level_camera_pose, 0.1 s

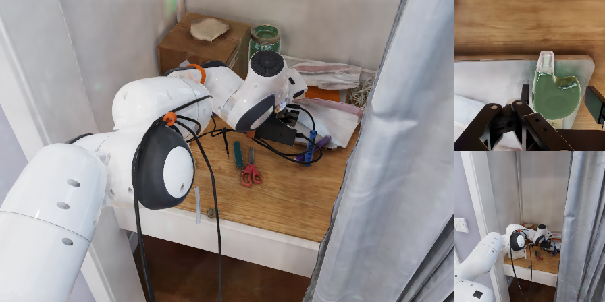R 132 847 886, 14 90 41, -95 0 32, 63. Camera 877, 0 74 68, 100 0 0
R533712472514590541405500532063

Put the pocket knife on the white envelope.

R533706472514590542405500532063
